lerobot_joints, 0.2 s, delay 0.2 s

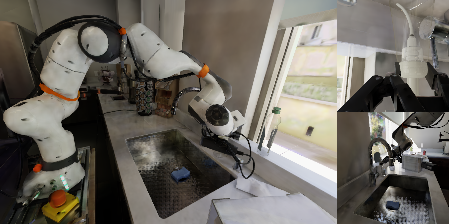R joints -23 31 0 -101 83 139 -118, 742 -193 155, 71 41 -57, -49 87 0, 40. Camera 179 -613 490, 43 84 -33, 89 -44 5
{"j1.pos": -22.5, "j2.pos": 30.8, "j3.pos": -0.4, "j4.pos": -100.7, "j5.pos": 82.9, "j6.pos": 138.8, "j7.pos": -117.6, "grip.pos": 45}

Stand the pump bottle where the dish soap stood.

{"j1.pos": -23.6, "j2.pos": 36.0, "j3.pos": 0.3, "j4.pos": -96.8, "j5.pos": 84.6, "j6.pos": 137.9, "j7.pos": -120.7, "grip.pos": 0}
